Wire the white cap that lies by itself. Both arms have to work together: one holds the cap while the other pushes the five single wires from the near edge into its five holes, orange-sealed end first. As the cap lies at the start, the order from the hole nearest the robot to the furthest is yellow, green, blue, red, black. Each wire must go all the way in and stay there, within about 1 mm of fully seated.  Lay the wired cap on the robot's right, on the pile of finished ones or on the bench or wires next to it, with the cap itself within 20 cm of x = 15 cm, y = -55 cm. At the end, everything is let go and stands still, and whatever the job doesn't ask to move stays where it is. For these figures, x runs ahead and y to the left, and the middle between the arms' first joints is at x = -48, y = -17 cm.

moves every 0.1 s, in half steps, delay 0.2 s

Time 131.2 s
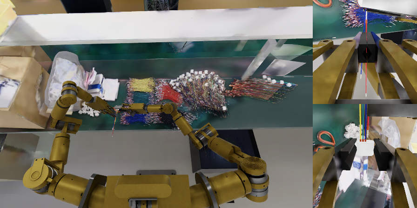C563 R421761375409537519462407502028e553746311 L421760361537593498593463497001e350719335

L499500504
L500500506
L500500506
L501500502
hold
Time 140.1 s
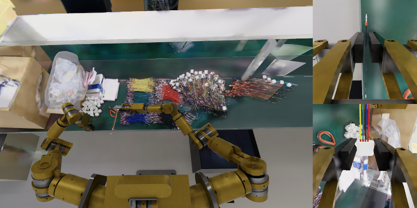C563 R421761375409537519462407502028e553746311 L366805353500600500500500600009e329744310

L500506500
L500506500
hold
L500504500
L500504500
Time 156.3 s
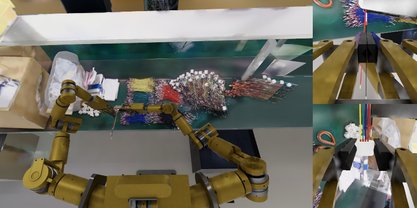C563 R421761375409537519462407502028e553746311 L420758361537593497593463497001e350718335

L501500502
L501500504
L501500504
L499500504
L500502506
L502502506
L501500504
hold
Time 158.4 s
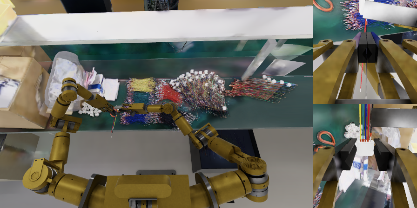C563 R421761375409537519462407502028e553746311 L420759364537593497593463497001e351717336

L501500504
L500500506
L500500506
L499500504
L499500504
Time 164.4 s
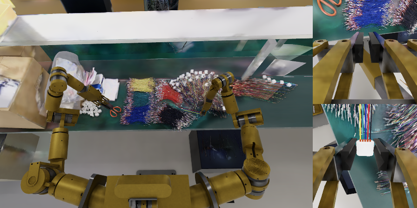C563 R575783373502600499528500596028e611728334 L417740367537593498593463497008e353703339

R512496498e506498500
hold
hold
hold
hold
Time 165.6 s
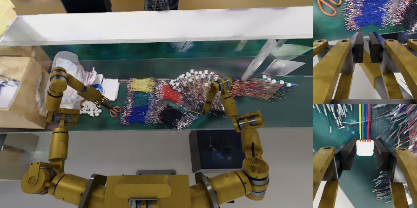C563 R581802379505600499535499594028e613733331 L417740367537593498593463497008e353703339

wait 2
R500502500
R500504500
R499504498
R500506500
R500504500
R500502500
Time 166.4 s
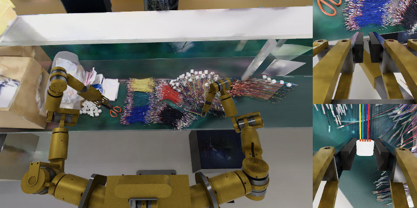C563 R581804379505600499535499594028e613734330 L417740367537593498593463497008e353703339

R500504500
hold
R500504500
R500504500
hold
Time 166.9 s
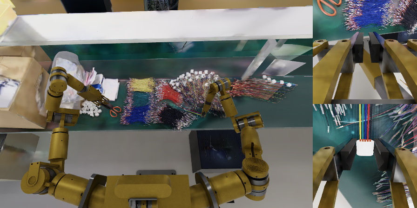C563 R581804379505600499535499594028e613735330 L417740367537593498593463497008e353703339

R500504500
R500506500
hold
hold
R500504500
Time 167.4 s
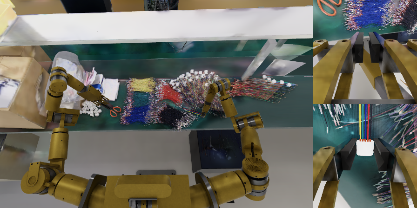C563 R581805379505600499535499594028e613735330 L417740367537593498593463497008e353703339

hold
R500500500
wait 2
R500498500
R499496498
hold
R500498500500500500525
R500500500500500500525
R500500500500500500523
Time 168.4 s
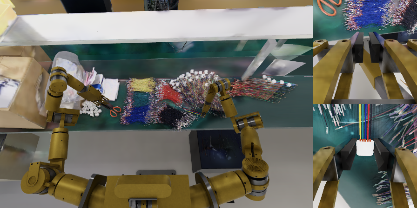C563 R581805379505600499535499594028e613735330 L417740367537593498593463497008e353703339

R500500500500500500506
hold
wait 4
R500474500
R500450500
R499418504
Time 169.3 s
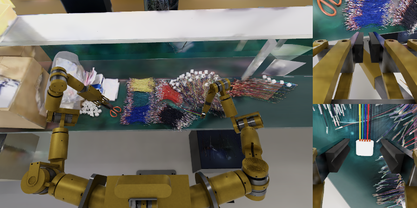C563 R581805378505600499535500594051e613734330 L417740367537593498593463497008e353703339

R499398504
R498434507
R498478507
hold
hold
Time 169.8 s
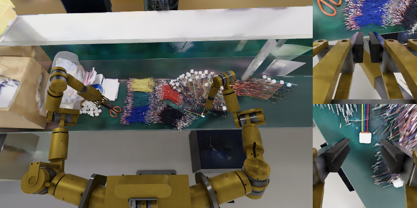C563 R582788378505600499535500594051e612726334 L417740367537593498593463497008e353703339

hold
hold
hold
hold
hold
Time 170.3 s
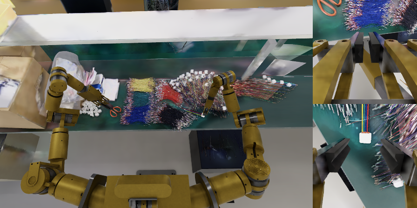C563 R582788378505600499535500594051e612726334 L417740367537593498593463497008e353703339

hold
hold
hold
hold
hold
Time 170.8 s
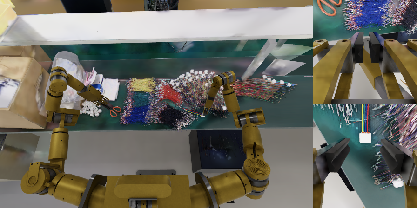C563 R582788378505600499535500594051e612726334 L417740367537593498593463497008e353703339

done
